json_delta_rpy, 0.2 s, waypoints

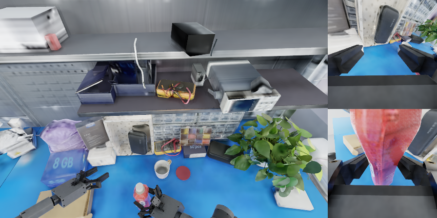R 336 107 160, 49 74 -47, 83 -55 0, 60. L 445 310 174, 72 -55 -43, -46 -84 29, 74. Base. Camera 104 4 932, 72 0 -70, -1 -100 -1

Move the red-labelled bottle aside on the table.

{"right": {"position": {"x": -33.3, "y": -63.0, "z": -24.4}, "rotation": {"roll": -0.3, "pitch": -0.7, "yaw": 2.0}, "grip": 0.26}, "left": {"position": {"x": 0.2, "y": 0.0, "z": 0.0}, "rotation": {"roll": 0.1, "pitch": -0.1, "yaw": 0.0}}, "base": {"forward": -0.1, "left": 0.1, "turn_left": 0.0}}
